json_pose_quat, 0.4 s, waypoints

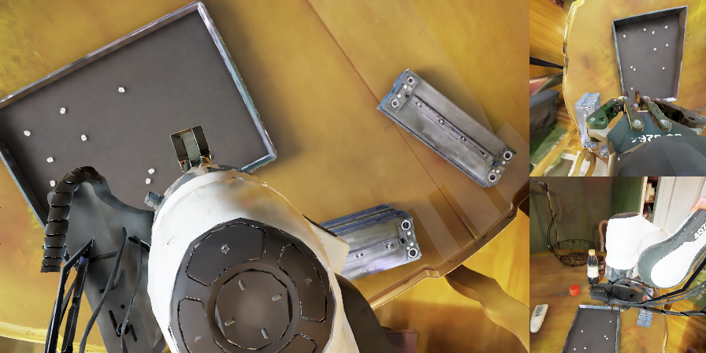R 514 195 106, 2 2 -100, 95 32 3, 22. Camera 583 223 681, -9 -15 -98, 2 -99 15
{"arm": {"position": [0.514, 0.195, 0.106], "rotation": [0.004, 0.584, 0.812, 0.013], "gripper": 0.022}}

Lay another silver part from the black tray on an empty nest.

{"arm": {"position": [0.601, 0.274, 0.044], "rotation": [-0.002, 0.593, 0.805, -0.003]}}
